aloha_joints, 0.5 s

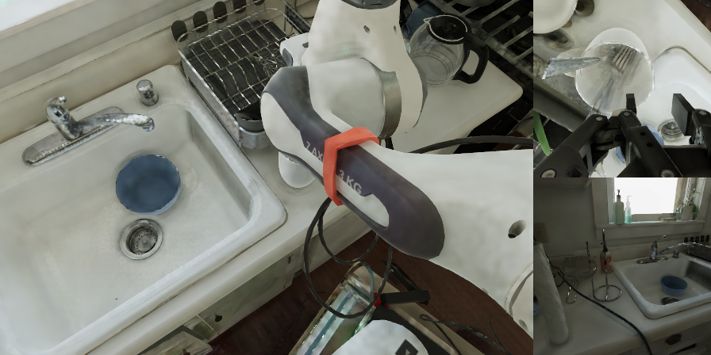R joints -7 -33 -39 -143 -17 121 -56, 292 -307 207, 13 1 -99, -39 92 -4, 36. Camera 106 34 816, 28 -36 -89, -78 -63 0
[-0.124, -0.572, -0.678, -2.501, -0.289, 2.106, -0.977, 0.42]

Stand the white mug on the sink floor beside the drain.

[-0.105, -0.516, -0.634, -2.446, -0.326, 2.000, -1.003, 0.43]
